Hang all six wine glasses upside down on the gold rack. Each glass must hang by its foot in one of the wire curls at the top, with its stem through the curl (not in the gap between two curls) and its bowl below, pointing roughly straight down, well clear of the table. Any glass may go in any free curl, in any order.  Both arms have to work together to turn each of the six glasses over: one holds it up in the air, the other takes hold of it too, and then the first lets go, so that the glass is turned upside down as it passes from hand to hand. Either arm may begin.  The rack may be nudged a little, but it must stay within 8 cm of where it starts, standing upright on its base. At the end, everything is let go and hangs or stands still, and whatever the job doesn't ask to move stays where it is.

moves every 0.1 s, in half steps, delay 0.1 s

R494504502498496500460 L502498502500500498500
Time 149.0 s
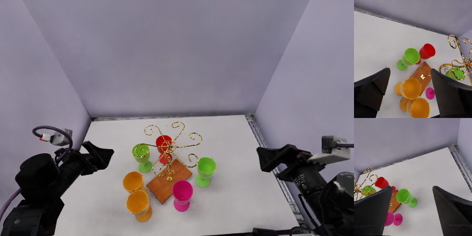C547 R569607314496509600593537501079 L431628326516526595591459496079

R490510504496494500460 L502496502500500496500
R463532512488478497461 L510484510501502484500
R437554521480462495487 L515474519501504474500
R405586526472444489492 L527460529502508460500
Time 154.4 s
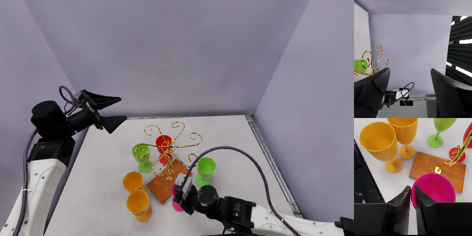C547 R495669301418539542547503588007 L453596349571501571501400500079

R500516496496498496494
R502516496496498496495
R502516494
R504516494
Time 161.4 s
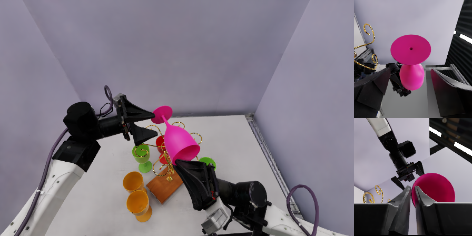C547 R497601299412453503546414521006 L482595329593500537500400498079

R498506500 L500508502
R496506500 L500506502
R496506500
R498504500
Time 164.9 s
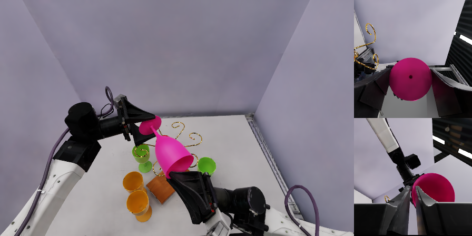C547 R493602289411454493543414527026 L482597330593500537501400500074

hold
hold
hold
hold
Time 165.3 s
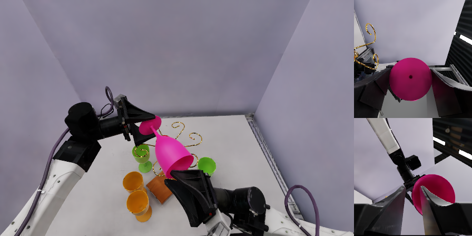C547 R493602289411454493543414527027 L482597330593500537501400500074

R504500498
R506500496
R517500479
R526504463
R526516463494502494500 L500498500498498500490
R521534481491504488500 L500496502494494500490
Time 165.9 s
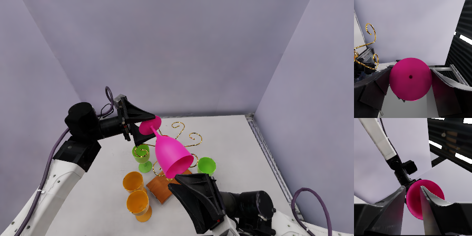C547 R500596281415449487547416527027 L482597330593501537501400500074

R511568513473506473500 L500494504488484497490
R511592529460502460500 L500490506480474497490
R512618545438502449500 L502486492484470497490
R520628555422504447500 L501484480490468502490
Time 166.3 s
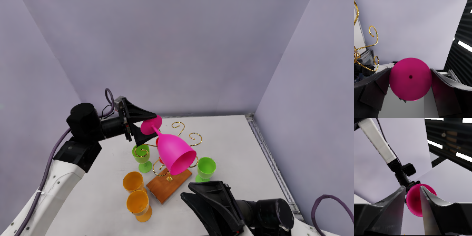C547 R505598280412453492541417536027 L483598331590504544501400507074

R523634563410510446500 L502486464506472508490
R527634567404514448500 L504496460515478515490
R537624570400522456500 L506508458529484523490
R547612572400530462500 L508518458537488530490
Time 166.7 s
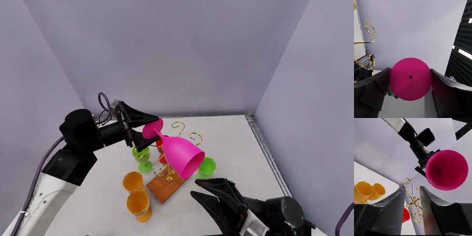C547 R511612289405472512529429565027 L485595324585505552504400502074

R549608568399538468500 L508524456543492534490
R553606570401544472500 L508522454547494534490
R553606570403550476500 L508522452548498536490
R555606574403554478500 L510520452550500536490
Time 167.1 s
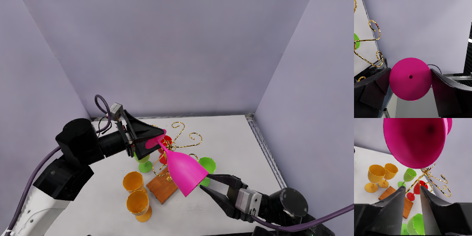C547 R519621298407493537536458583027 L488598316584507553519403482074

R555606578405560480500 L512522454552502536490
R555604576409562482500 L514524457555502534490
R555600572413564482500 L514528459556502537490
R557594573417566484500 L514528461558504537490
